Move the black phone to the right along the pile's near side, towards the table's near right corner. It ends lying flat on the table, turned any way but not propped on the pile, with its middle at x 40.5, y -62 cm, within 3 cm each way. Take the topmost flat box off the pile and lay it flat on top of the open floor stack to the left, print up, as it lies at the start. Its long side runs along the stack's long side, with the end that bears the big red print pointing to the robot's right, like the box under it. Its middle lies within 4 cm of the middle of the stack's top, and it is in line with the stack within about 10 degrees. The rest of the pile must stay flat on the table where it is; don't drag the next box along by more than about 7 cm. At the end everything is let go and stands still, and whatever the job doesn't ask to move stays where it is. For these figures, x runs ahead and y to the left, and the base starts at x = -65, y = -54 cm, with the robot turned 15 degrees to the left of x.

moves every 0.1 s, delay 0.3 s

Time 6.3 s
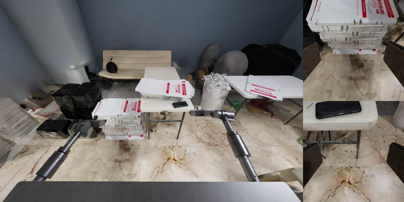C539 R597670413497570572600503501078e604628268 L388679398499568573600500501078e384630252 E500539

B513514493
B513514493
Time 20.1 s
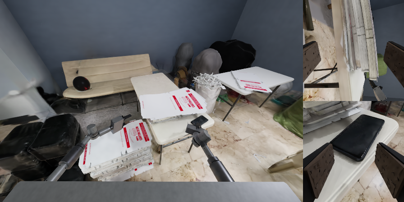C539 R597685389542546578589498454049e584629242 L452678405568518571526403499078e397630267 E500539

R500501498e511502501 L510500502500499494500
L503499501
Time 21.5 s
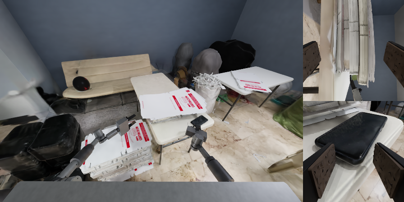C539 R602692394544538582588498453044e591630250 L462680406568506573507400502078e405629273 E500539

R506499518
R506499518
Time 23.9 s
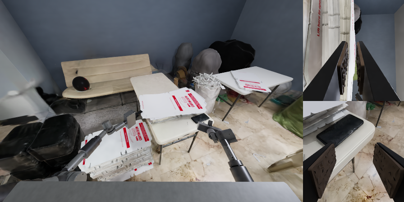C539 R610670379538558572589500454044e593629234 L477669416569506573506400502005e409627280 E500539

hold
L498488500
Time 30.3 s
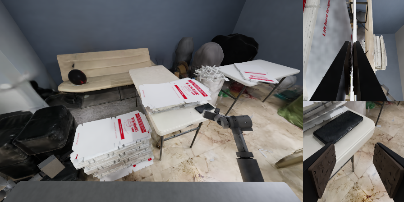C539 R610638379538559572589500453044e592630242 L347701344552509585508400506001e348617257 E500539

R500491499 L501510500
R500492500 L500504500
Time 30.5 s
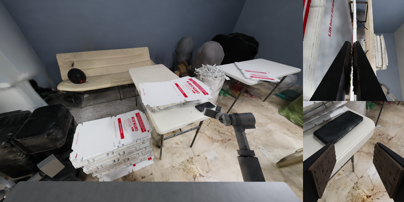C539 R611634379538558572589500453044e592630244 L347700344553508585508400505001e348617257 E500539

R500492499
R500493499
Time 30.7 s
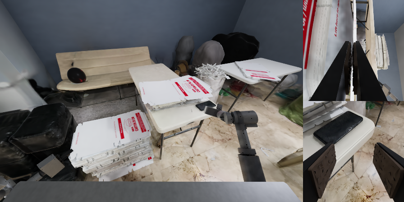C539 R611631379538558572589500454044e591630245 L347700344553508585508400505001e348617257 E500539

R500496500
R500498500
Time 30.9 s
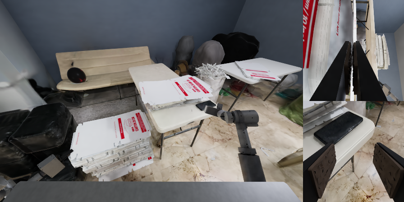C539 R611630379538558572589500454044e591630246 L347700344553508585508400505002e348617257 E500539

hold
hold
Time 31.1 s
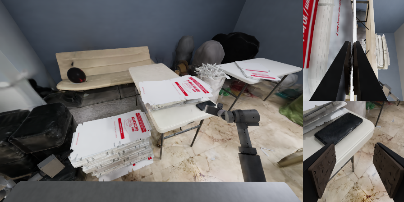C539 R611629379538559572589500454044e591630246 L347700344553508585508400505002e348617257 E500539

hold
hold
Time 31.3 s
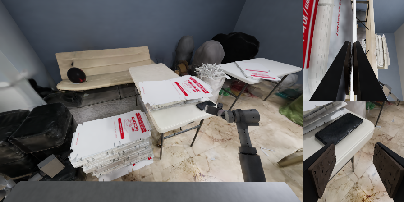C539 R611628379538559572589500454044e591630247 L347700344553508585508400505002e348617257 E500539

L500500500500500500519
L500500501500500500519
L500501500500500500508
hold
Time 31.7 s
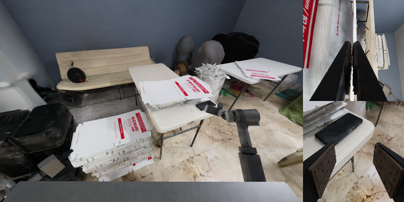C539 R611628379538559572589500454044e591630247 L347700344552508585508400505007e348617257 E500539

hold
hold
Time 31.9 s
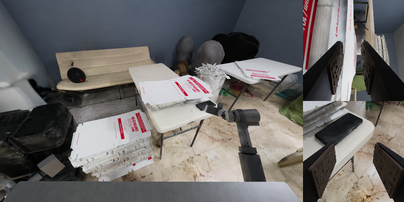C539 R611628379538559572589500454044e591630247 L347700345552508585507400504020e348617257 E500539

L495499491
L489497482
L485491476500500500509
L484485473500500500509
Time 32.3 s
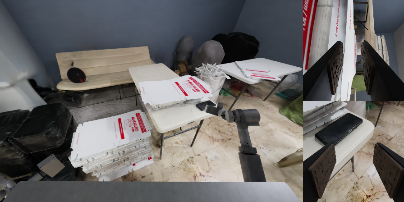C539 R611628379538559572589500454044e591630247 L347700344552507585507400504020e348617257 E500539

Re499502502 L484473473500499500530e534518440
Re499506505 L484465474500499500527e542524426
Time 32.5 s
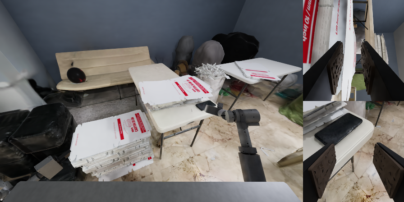C539 R611628379538559572589500454044e591630246 L345699340553507585507400504023e347616255 E500539

R499502501 L503465477501502499524e530512440
L500477480500501500514
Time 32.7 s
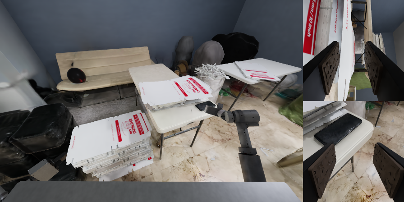C539 R611629379538559572589499454044e591630246 L339696335552508585508400504038e348617249 E500539

L496491490
L499499497
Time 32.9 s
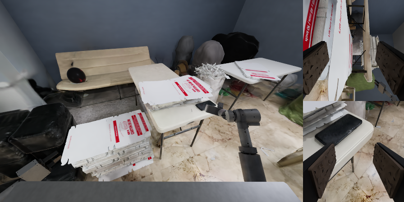C539 R611628379538558572589500454044e591630247 L336687331552507585508400504061e355619236 E500539

hold
hold
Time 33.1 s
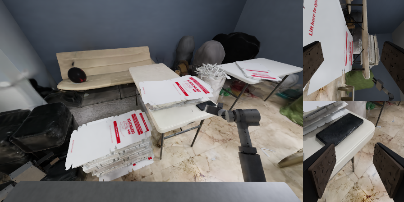C539 R611628379538559572589499454044e591630247 L336683327552507585508400504070e357619230 E500539

hold
hold
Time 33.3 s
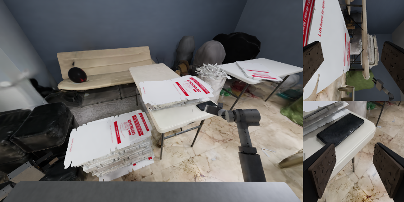C539 R611628379538559572589499454044e591630247 L335683327552507585508400504070e357619229 E500539

L500511496500499500487
L499521493501499499487
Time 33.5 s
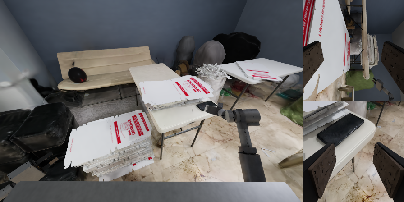C539 R611628379538559572589499454044e591630247 L335683327552507585508400504070e357619229 E500539

L499530491501499499474
L498536490500498499478
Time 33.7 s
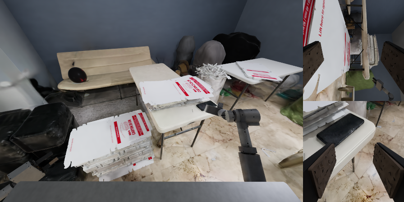C539 R611628379538559572589499454044e591630247 L335684327552508585508400504067e356619230 E500539

L503528501500498498481
L506520511501498499486e481502528
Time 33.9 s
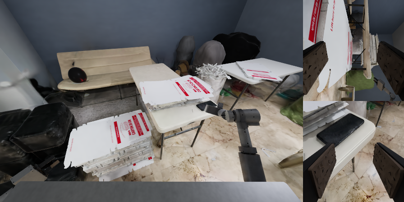C539 R611628379538559572589500454044e591630247 L336690324551507586507400504052e353618235 E500539

L510509517501500499492e495505517
L510504519
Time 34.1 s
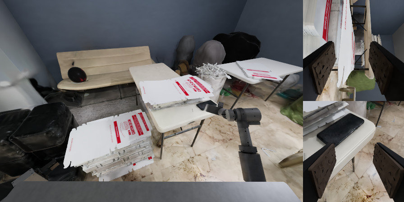C539 R610626379538559572589500454044e591630248 L336696322550508586507400505036e347615242 E500539

R501497499 L509501516
R500497500 L506501514e507502503
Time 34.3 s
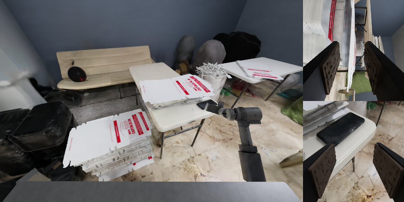C539 R610625379538559572589500454044e591630249 L338697325549506587506400504027e343613247 E500539

R500498500 L501499509500500500475e516509490
R500497500 L505501499500500500475
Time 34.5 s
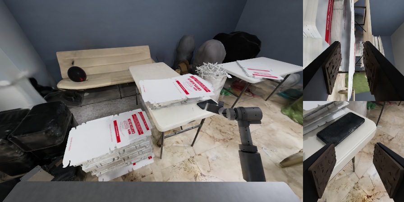C539 R610625379538559572589500454044e591630249 L340697328549505587506400503025e343613250 E500539

L501500499500500500493
hold
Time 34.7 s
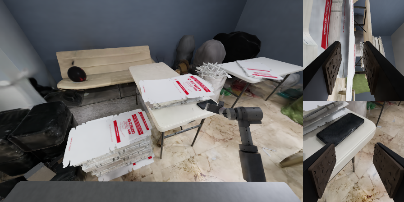C539 R610625379538559572589500454044e591630249 L340697332549505587506400503016e343613252 E500539

hold
hold
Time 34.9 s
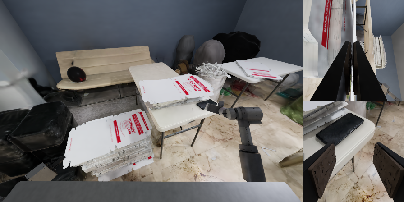C539 R610625379538559572589500454044e591630249 L341698332549506587506400503001e344614251 E500539

L500493500
L500488500
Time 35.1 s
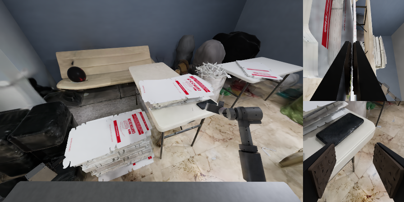C539 R610625379538559572589500454044e591630249 L341698332549506587506400503001e344614251 E500539

L500487500
Re501484490 L498486503e512493489
Re501484489 L498490503e527506473
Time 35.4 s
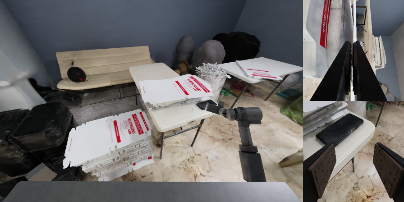C539 R611625379538559572589500453044e591630249 L341698331549506587506400503001e343613253 E500539

Re501489493 L497496499e526510480
L501500498
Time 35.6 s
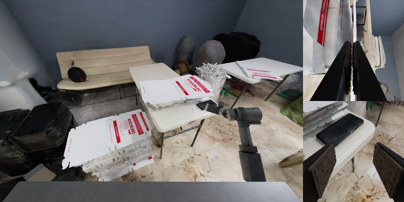C539 R611626379538559572589500454044e591630248 L342697331550506587506400503001e339610256 E500539

R500504500
R500504500
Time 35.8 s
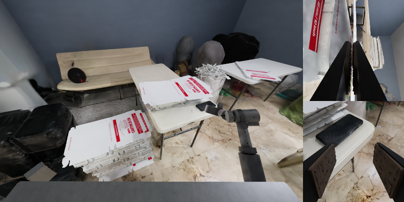C539 R611629379538559572589500454044e591630247 L341698332549506587506400503001e343614252 E500539

R500503500 Le497497502
Le497497502
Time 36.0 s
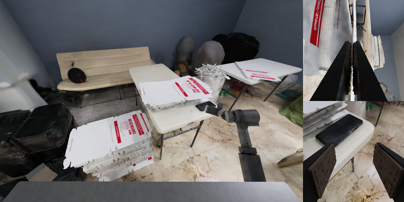C539 R611629379538559572589500454044e591630246 L342699331550506587506400504001e345615251 E500539

Le497497502
Le497497502
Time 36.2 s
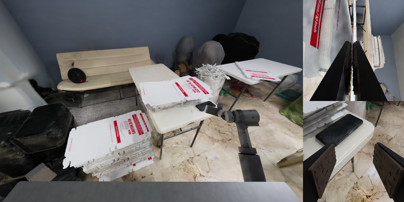C539 R611629379538559572589500454044e591630246 L341698332550506587506400503001e345615250 E500539

Le497497502
Le497496502
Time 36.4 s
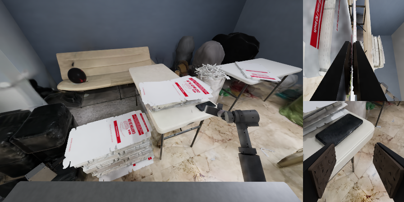C539 R611630379538559572589500454044e591630246 L341699331550506587506400503001e345615251 E500539

Le497496502
L504500510e493494511
L508501519499501500499e493494517
L510501528499503500499
L512502533500503501499
L511504526501502501499
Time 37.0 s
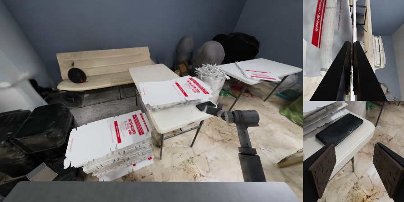C539 R611630379538559572589500454044e591630246 L342700333549507587506400504001e345615252 E500539

L509506518500502500499
L504511509
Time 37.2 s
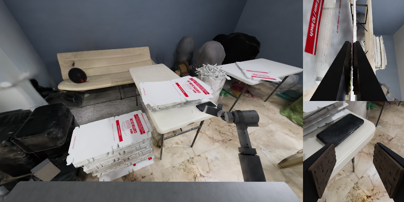C539 R611630379538559572589500454044e591630246 L344700339551508586507400505001e345615255 E500539

L503513503
L501510501
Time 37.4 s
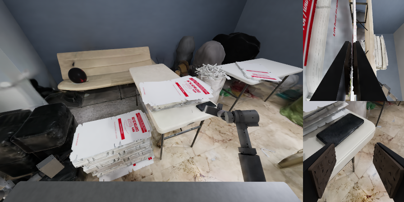C539 R611629379538559572589500454044e591630246 L347700344552508585507400505001e347617257 E500539

L500504500
R500497499
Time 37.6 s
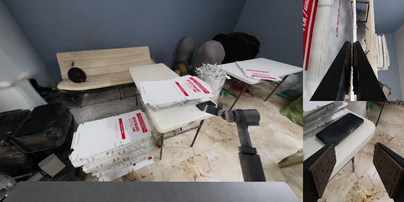C539 R610628379538559572589500454044e591630247 L347700346553508585507400505001e348616258 E500539

R500497500
hold
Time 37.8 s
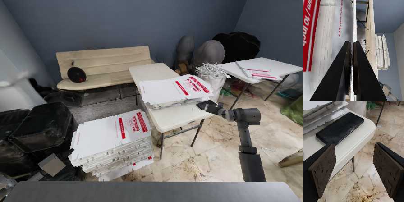C539 R610627379538559572589500454044e591630248 L348700346553507585507400504001e348617258 E500539

hold
hold
